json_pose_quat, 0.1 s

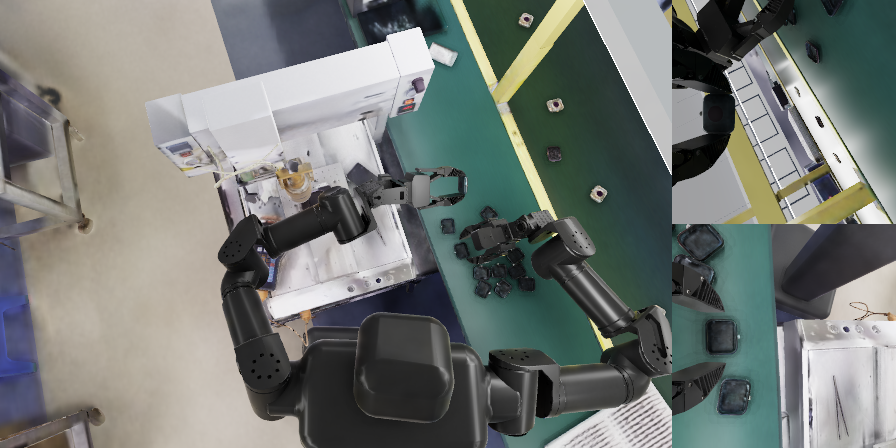R 329 -257 37, -13 40 -90, 96 30 -1, 55. L 467 -200 192, 18 -97 -19, 88 7 48, 45. Camera 139 101 1267, 20 1 -98, 3 -100 -1
{"right": {"position": [0.329, -0.257, 0.037], "rotation": [0.179, -0.580, -0.785, -0.126], "gripper": 0.055}, "left": {"position": [0.467, -0.200, 0.192], "rotation": [0.577, 0.627, 0.448, -0.272], "gripper": 0.045}}

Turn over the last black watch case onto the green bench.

{"right": {"rotation": [0.178, -0.580, -0.785, -0.126], "gripper": 0.056}, "left": {"position": [0.469, -0.198, 0.191], "rotation": [0.577, 0.626, 0.449, -0.270], "gripper": 0.000}}
